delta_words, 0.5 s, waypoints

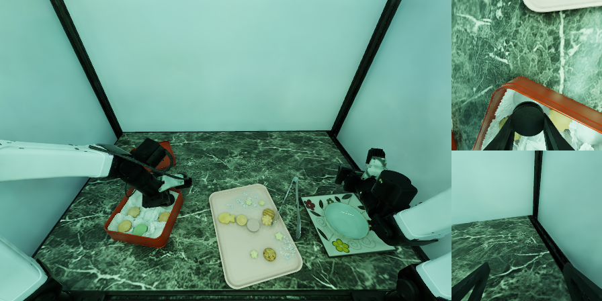R 436 457 438, 24 15 96, 97 2 -25, 94. L -202 530 371, 24 95 21, 26 15 -96, 37. Camera 580, 0 65 76, 100 1 0

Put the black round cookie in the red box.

R right 0 tipaway 0 L right 4 down 6 away 8 tipaway 2 tipright 1 close 11
